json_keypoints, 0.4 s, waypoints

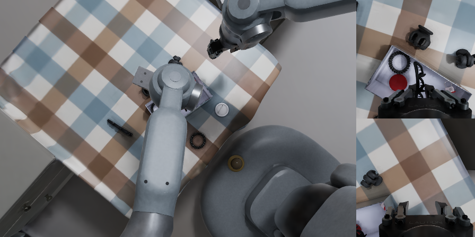R 431 -203 112, 0 1 -100, -50 -86 0, 53. L 453 -20 68, 2 -5 -100, 29 -95 5, 17. Camera 373 57 952, 4 -4 -100, -76 -65 0
{"right": {"points": [431.7, -203.7, 232.4, 449.5, -171.5, 112.6, 413.1, -234.3, 112.2]}, "left": {"points": [450.6, -14.8, 187.6, 458.2, -38.1, 68.6, 447.3, -2.7, 66.8]}}

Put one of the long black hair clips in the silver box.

{"right": {"points": [431.8, -203.7, 232.4, 449.7, -171.1, 112.6, 412.9, -234.6, 112.3]}, "left": {"points": [449.8, -12.1, 145.4, 453.8, -27.5, 26.0, 449.0, -8.1, 25.1]}}
